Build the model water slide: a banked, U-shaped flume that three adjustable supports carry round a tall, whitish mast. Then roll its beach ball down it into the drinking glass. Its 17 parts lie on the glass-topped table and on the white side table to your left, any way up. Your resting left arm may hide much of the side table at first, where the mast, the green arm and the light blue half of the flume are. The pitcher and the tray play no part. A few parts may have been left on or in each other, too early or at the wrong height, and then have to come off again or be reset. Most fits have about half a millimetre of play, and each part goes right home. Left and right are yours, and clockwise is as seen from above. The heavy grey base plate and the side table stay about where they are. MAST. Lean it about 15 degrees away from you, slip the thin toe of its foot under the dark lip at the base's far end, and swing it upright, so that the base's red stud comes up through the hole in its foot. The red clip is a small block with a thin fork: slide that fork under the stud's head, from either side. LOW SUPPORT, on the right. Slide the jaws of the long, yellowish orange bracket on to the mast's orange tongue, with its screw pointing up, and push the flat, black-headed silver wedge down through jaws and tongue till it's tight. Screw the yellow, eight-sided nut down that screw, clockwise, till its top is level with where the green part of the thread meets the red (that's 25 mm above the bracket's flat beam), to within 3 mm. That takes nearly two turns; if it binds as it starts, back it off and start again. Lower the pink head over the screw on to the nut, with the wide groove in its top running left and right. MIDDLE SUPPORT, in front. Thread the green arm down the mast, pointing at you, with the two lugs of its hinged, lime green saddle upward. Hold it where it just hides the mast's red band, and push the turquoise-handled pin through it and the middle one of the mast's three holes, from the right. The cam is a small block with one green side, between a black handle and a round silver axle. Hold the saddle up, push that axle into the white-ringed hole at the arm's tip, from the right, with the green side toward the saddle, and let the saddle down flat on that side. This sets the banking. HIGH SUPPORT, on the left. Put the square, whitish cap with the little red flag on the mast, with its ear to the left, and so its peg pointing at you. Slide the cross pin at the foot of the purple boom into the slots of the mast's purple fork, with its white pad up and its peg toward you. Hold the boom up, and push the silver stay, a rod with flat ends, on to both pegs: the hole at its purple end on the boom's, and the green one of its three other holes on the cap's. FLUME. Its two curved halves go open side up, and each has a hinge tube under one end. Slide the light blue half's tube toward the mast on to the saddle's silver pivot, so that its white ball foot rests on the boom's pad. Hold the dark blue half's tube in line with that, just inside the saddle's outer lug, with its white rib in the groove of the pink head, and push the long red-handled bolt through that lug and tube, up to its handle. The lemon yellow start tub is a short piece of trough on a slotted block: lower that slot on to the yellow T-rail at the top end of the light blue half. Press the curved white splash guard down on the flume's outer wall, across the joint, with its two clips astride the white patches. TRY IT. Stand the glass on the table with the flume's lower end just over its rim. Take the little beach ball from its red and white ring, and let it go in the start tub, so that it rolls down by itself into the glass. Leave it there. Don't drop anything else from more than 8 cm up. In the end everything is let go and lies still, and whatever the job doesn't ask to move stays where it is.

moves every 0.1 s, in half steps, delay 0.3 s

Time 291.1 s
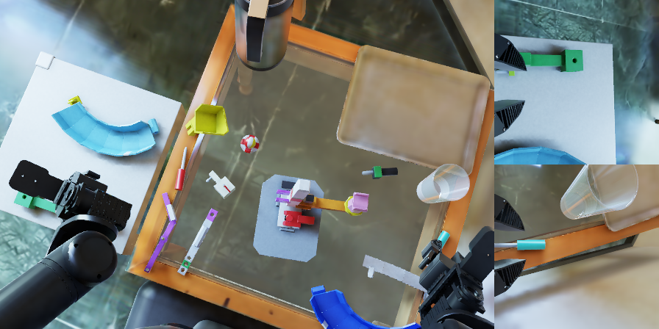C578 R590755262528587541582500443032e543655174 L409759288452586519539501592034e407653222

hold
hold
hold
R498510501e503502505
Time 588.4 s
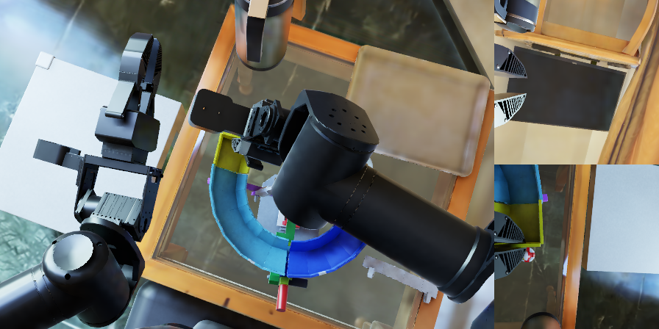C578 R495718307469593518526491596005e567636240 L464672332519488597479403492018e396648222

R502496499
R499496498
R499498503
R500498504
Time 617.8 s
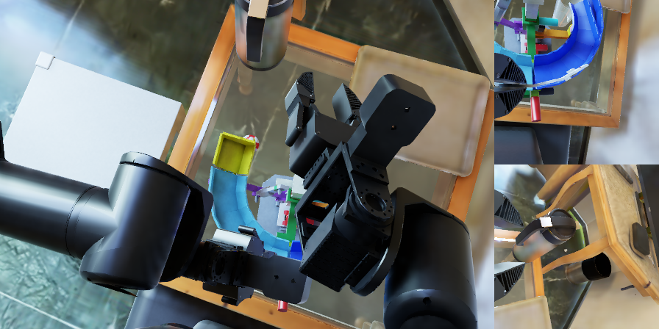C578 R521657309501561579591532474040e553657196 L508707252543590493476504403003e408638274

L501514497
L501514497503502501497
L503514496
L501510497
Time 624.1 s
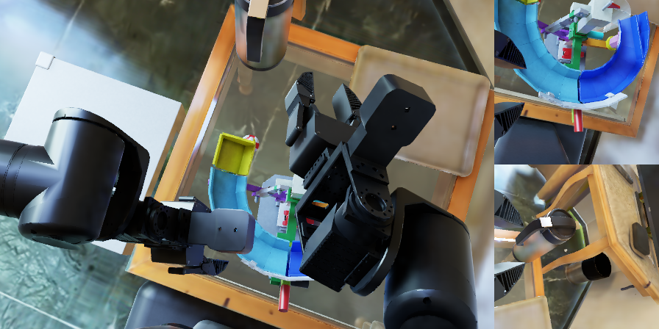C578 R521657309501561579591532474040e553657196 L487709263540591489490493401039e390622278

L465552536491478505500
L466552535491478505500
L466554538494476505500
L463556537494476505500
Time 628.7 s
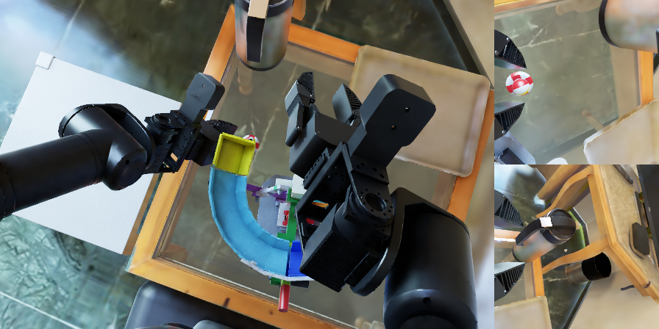C578 R521657309501561579591532474040e553657196 L496759317558579522567470432039e416646268

L506514504
L510512502
L505512502
L507514501
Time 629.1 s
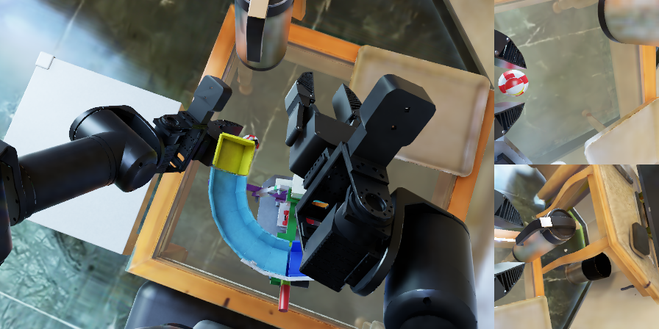C578 R521657309501561579591532474040e553657196 L498763318558579522566471431039e422648267

L507514501
L505510502
L500506500501500502460
L499502498500500500460
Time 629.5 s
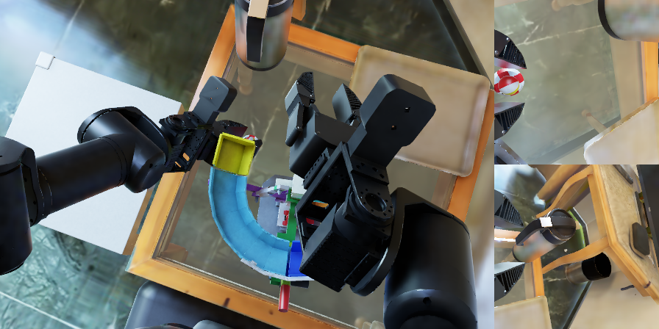C578 R521657309501561579591532474040e553657196 L500765318558579522566471431039e427648267

L501500497500500500471
L499502498498500501478
L498502496498500501478
L499500498500500500478
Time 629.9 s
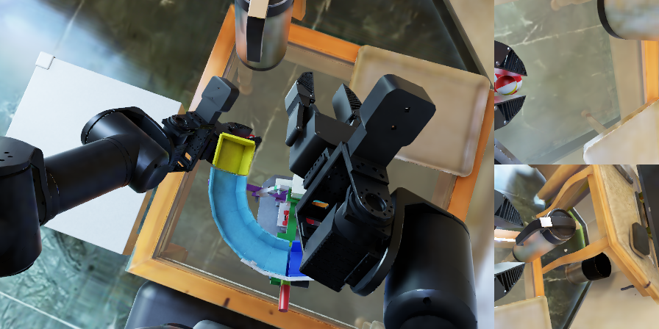C578 R521657309501561579591532474040e553657196 L501766319558579522566471431023e430649267

hold
hold
hold
hold
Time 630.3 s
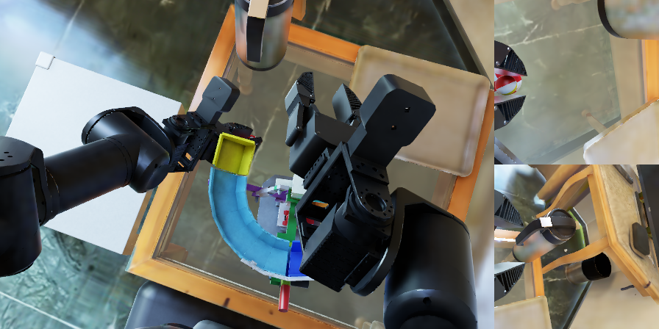C578 R521657309501561579591532474040e553657196 L501766318558579522566471431023e429648267

L492482497
L484464495
L472452494503502501490
L472444494507502501490
L462442506518504504490
L456442516526506507490
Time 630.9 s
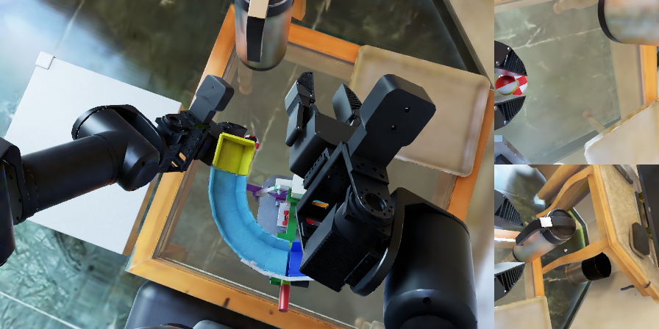C578 R521657309501561579591532474040e553657196 L498761318557579522566472431023e421647268

L454442519529508508490
L455442517529508508490
L455442517529506508490
L453444518529506508490
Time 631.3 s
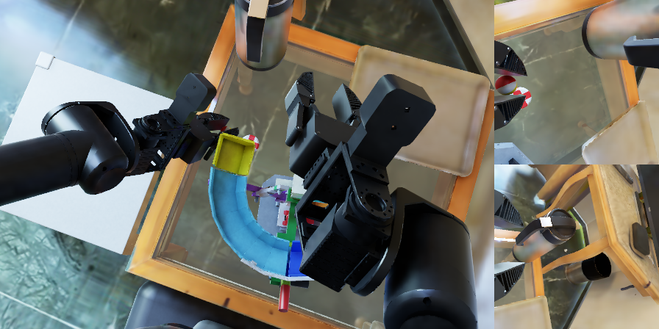C578 R521657309501561579591532474040e553657196 L488750321554578532565486426023e404641268

L475468508516504505490
L496490500
L505498497
hold
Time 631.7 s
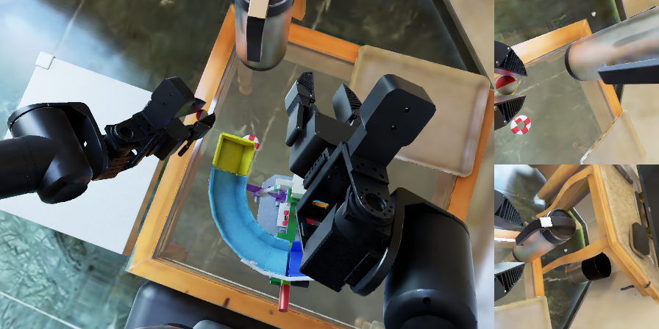C578 R521657309501561579591532474040e553657196 L478739325550573546563506422023e393635267

L505496504502500499490e502502499
L516484519508494498490e506508495
L528466537515484499490e515518490
L535448551520476499490e520526483
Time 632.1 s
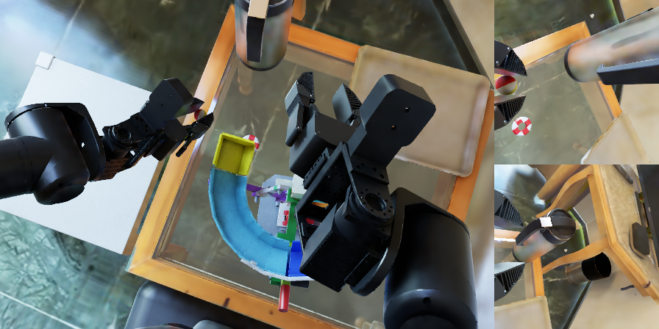C578 R521657309501561579591532474040e553657196 L478738325550573546562506422023e393634266

L529432561524468499490e523530479
L514422567527462500490e525532474
L497416564528458501490e525532469
L477414559527456500490e524530468
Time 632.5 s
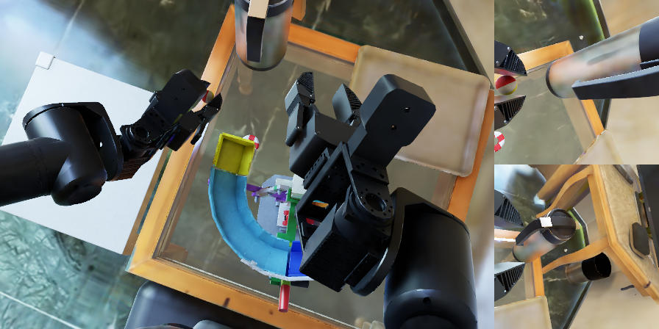C578 R521657309501561579591532474040e553657196 L482731334542567561573516433023e395638264

L461420547523456502490e519526468
L451434536517460502490e518522470
L458448524513470503490e512516476
L469468514508480503490e508510485
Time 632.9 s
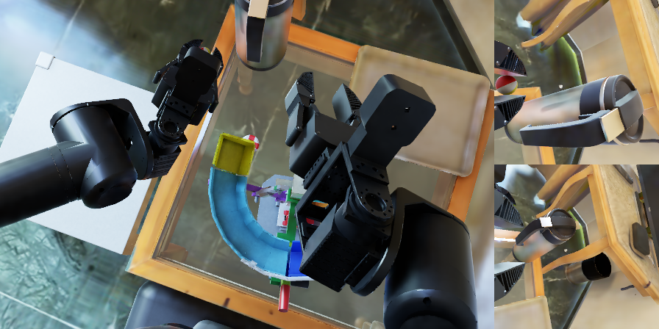C578 R521657309501561579591532474040e553657196 L479714347518552583588528463023e400644259

L489486505504492498490e504504494
L499496503
hold
hold
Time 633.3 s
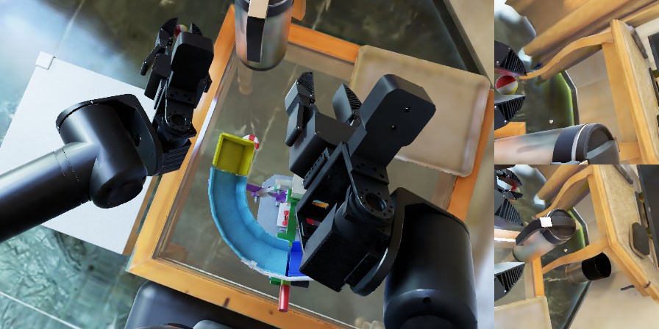C578 R521657309501561579591532474040e553657196 L472705351501546589593532483023e402647254

hold
L507502483498502501490e500504491
L531510433493506499490e500514462
L558512371487508496490e502522425
L563504330483508493490e503524393
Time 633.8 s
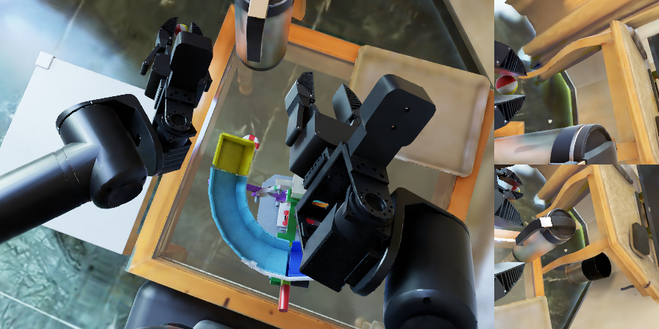C578 R521657309501561579591532474040e553657196 L472704351501545589593532483023e403648253

L550484321482506491490e500518374
L525466334483500493490e499504368
L501454362486496494490e499494377
L488456398489494497490e500486399
